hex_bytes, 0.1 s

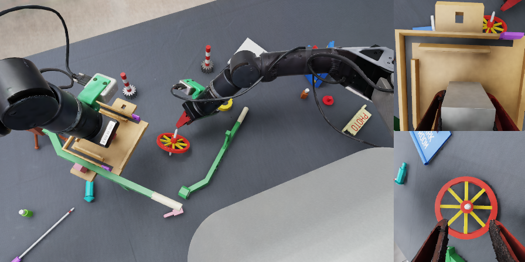R -29 683 325, -60 77 -21, 61 61 50, 35. L -186 506 222, 10 97 23, 92 0 -40, 32. Camera 783, 0 91 41, 100 0 0

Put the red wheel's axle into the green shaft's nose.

7F97FD81B800800800A10800800800800800800FFF
